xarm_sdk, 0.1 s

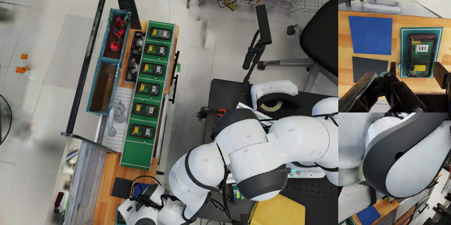R 563 359 103, 19 2 -98, -13 99 0, 58. Camera 455 201 1291, 5 -24 -97, -98 -19 0
arm.set_servo_cartesian([563.0, 359.4, 103.2, -179.7, 10.8, -172.5])
arm.set_gripper_position(554)

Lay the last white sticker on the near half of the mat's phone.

arm.set_servo_cartesian([543.5, 337.1, 124.2, -179.9, 10.1, -172.4])
arm.set_gripper_position(849)
